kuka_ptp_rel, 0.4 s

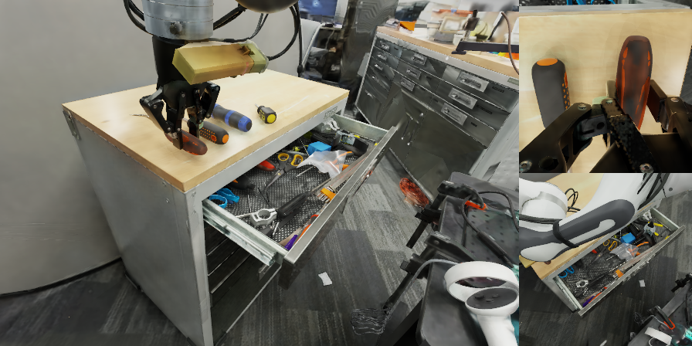R joints 3 44 38 -83 -35 121 49, 636 370 34, 11 -1 -99, 0 100 -1, 28. Camera 293 609 253, 48 -66 -58, -77 -63 7

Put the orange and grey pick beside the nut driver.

PTP_REL {A1 0.06, A2 0.46, A3 -0.13, A4 -0.32, A5 -0.72, A6 0.58, A7 0.50}
GRIP(0.0)
